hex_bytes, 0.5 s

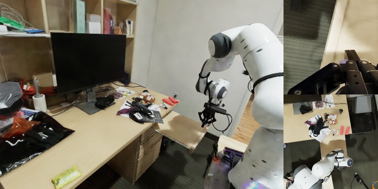R 505 617 920, -22 96 -16, -91 -14 40, 2. Camera 603, 4 42 91, 99 -11 0

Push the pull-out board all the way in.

7B65D4ADC76A887989FF6
